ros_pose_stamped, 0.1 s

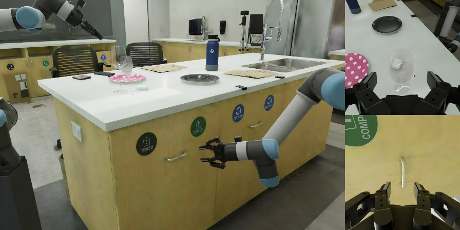R 23 -13 -209, 42 86 -28, -25 -19 -95, 40. L 264 439 265, 23 -73 -64, -96 -29 0, 85. Camera -981 119 325, 94 0 -33, -1 -100 -1
right_pose: {position: {x: 0.0234, y: -0.0133, z: -0.2086}, orientation: {x: -0.767, y: 0.232, z: -0.093, w: 0.591}}
right_gripper: {position: 0.0405}
left_pose: {position: {x: 0.2644, y: 0.4394, z: 0.2651}, orientation: {x: 0.728, y: -0.540, z: 0.340, w: 0.250}}
left_gripper: {position: 0.0850}

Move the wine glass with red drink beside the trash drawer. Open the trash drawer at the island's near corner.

right_pose: {position: {x: 0.0190, y: -0.0082, z: -0.2158}, orientation: {x: -0.767, y: 0.229, z: -0.093, w: 0.592}}
left_pose: {position: {x: 0.2644, y: 0.4393, z: 0.2653}, orientation: {x: 0.728, y: -0.540, z: 0.341, w: 0.250}}
